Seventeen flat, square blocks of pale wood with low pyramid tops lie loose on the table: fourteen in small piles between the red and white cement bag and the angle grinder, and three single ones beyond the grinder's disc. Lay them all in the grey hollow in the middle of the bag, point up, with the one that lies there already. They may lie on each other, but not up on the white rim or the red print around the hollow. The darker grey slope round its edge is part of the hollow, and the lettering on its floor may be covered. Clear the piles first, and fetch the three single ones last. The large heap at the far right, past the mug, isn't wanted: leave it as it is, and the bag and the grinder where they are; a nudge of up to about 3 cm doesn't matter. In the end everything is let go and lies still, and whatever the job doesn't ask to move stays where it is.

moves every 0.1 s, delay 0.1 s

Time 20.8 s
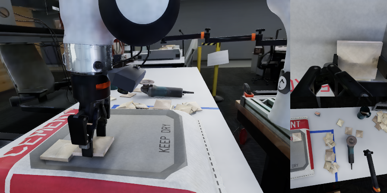C518 R467554330491600499487498401068e553406340

R492508501503502499490
R493505501
R494504501
R495505501
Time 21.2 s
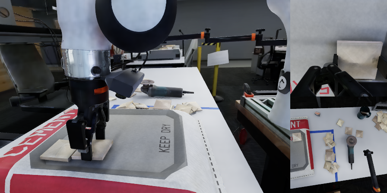C518 R466555330491600500486498401068e552408340

R496505501
R497504502
R499503502
R500500502
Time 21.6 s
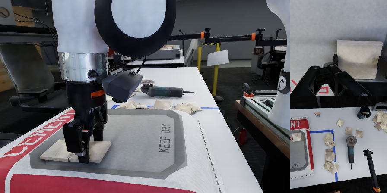C518 R465557330491600502485500401068e550409339

R502499501
R502498501
R502498500
R502498500
